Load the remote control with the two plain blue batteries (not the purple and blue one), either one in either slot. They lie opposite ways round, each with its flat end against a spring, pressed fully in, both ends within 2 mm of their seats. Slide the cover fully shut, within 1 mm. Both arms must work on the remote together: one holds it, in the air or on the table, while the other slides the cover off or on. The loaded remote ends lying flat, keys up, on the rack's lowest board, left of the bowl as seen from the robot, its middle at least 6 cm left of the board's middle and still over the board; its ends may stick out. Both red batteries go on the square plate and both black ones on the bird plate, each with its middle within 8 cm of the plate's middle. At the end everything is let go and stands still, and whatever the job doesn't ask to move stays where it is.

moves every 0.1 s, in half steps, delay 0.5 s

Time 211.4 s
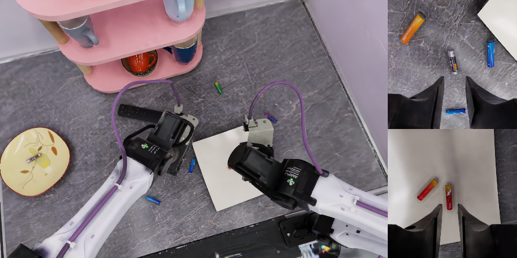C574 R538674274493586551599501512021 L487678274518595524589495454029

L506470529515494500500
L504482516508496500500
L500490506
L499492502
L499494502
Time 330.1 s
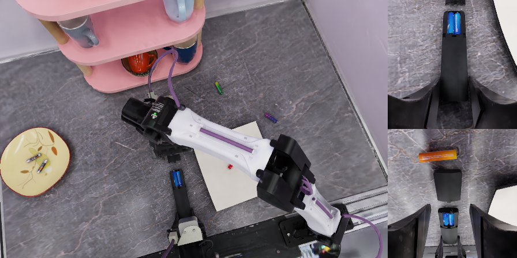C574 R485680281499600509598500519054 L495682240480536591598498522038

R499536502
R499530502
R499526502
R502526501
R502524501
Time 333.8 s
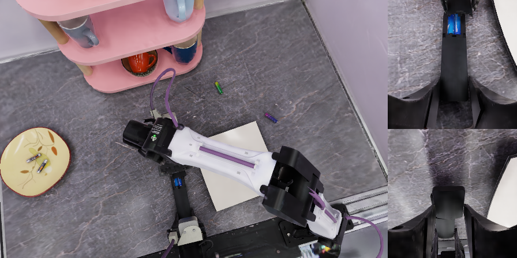C574 R489682269504600506598495522037 L495682240480536591598498522038

R494478484506502508490
R496478486504502507490
R496476491505502505490
R497474495504502507490
R499472496505502505490
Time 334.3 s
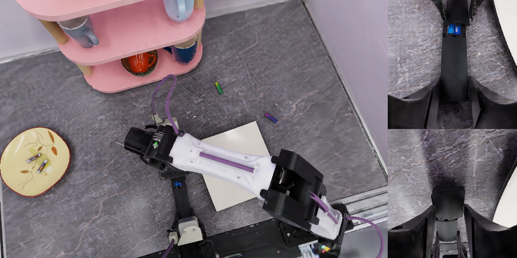C574 R488684266501600507598497521037 L495682240480536591598498522038

R499472496505502505490
R499472496505502505490
R499476498505502505490
R500486500
hold
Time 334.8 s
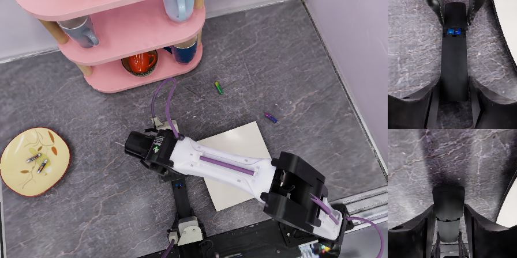C574 R488684265500600508598498521037 L495682240480536591598498522038

R501506502
R501508502
R501506502
R500506500
R500506500
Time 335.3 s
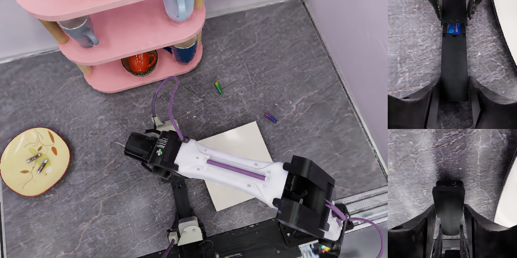C574 R488680264497599510598501520037 L495682240480536591598498522038

R500506500
R500506500
R500506500
R500506500
R500512500
R499518498
R501520498
R499524498
R499524498
R497522497
R499522498
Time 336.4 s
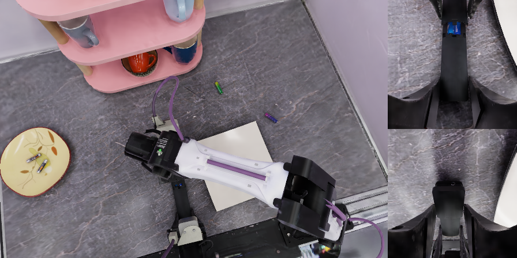C574 R488680265497599510598501520037 L495682240480536591598498522038

R496520499
R499518498
R498514499
R499512498
R499510498
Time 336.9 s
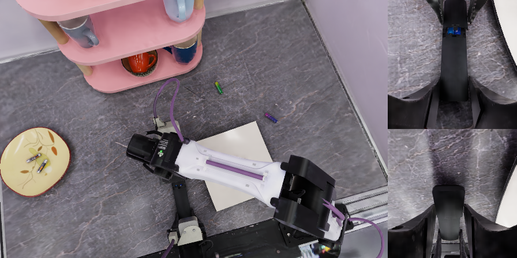C574 R488683264497599510598501520037 L495682240480536591598498522038

R499510498
R501510498
R501510498
R500506500
hold
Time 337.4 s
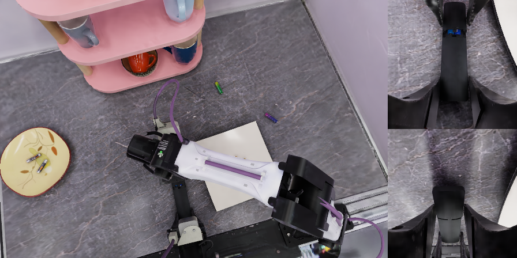C574 R488684264497599510598501520037 L495682240480536591598498522038

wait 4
R500500500501500498514
R500500500501500498511
R500500500501500498510
hold
R498492499
R498492499
